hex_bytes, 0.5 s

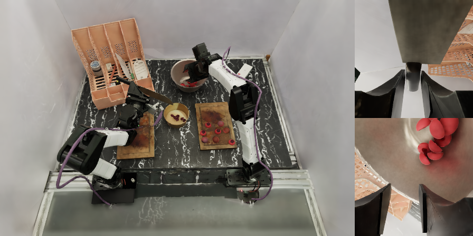R 49 845 724, -23 85 48, 34 53 -78, 42. L -206 742 575, 12 -4 99, -31 95 8, 22. Camera 971, -1 88 48, 100 1 0

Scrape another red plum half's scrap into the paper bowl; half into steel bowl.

8047F880580280881787D800800800800800800FFF
